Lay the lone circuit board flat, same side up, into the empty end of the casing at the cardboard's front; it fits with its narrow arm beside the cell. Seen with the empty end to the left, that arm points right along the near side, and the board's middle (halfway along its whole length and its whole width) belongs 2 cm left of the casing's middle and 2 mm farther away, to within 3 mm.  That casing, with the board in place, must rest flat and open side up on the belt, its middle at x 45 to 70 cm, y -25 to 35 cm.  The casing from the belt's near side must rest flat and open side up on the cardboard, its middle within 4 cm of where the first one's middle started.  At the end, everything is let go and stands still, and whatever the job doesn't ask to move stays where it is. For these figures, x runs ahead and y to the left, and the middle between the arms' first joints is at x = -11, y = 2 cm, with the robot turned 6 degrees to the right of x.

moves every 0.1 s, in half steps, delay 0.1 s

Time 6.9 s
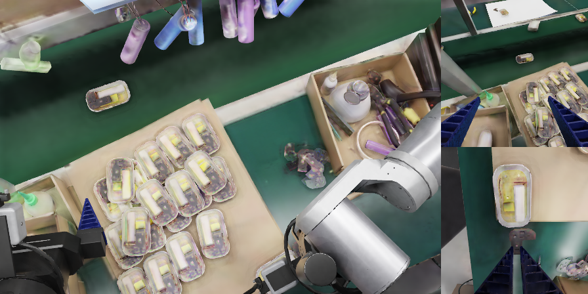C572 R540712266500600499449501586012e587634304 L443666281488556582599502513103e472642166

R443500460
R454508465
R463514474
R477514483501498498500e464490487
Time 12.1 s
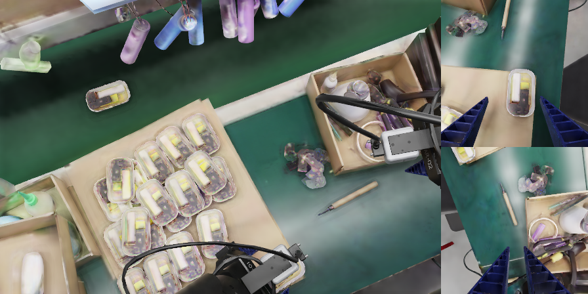C572 R577687301479598496484500599023e649593301 L528711261553577536555501417079e472648175

L519508497501506498500
L507502499
hold
hold
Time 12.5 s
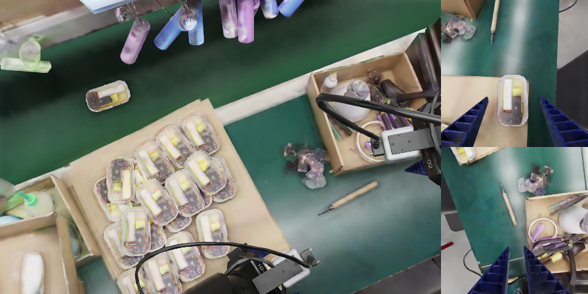C572 R577687302479598497484500599023e649593301 L530712261554577535553500415079e472649176

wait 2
L499514502498500499495
L500526504498500499495
L501528507500500500490
L503526503500500500491
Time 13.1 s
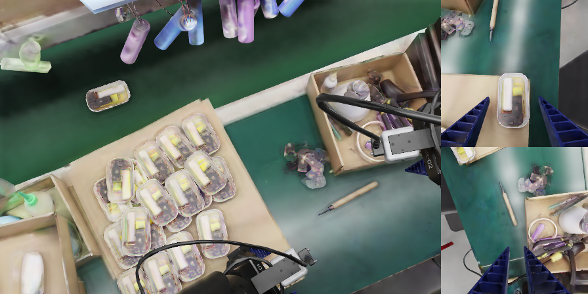C572 R577687302479598497484500599023e649593301 L530716261554577534553500415072e473650177

L501520503500500500494
L501514503
L501506503500500500490e488498508
L502500501500500500495e486498507
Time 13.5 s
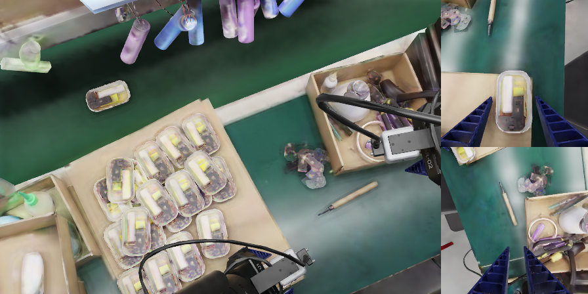C572 R577687302479598497484500599023e649593301 L530719261554577534553500415063e473650177

L500500500500500500490
L501500503500500500490
L501500503500500500490
L502500501500500500490
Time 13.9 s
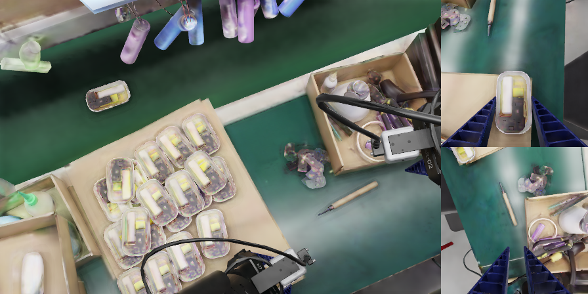C572 R577687302479598497484500599023e649593301 L530719261554577534553500415051e471650178

L500500500500500500490
L500500500500500500495
L500500500500500500495
L500500500500500500495
